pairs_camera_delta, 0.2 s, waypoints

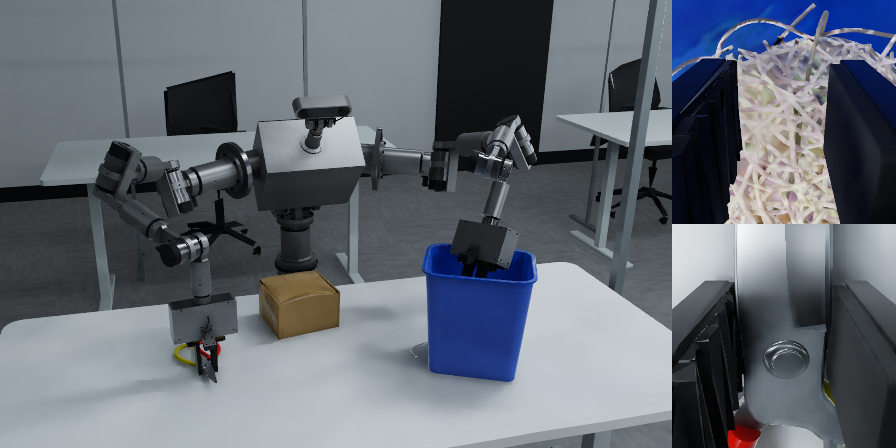R -293 321 1609, 0 94 34, -92 13 -37, 25. L 295 158 1587, -31 95 -7, -60 -14 79, 25. Base. Camera 870, 0 -94 -34

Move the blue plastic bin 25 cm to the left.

R: position x=+0 y=+0 z=+0 grip=-25 | L: position x=+0 y=+0 z=+0 grip=-1 | base forward=+0 left=+0 turn_left=+0.0
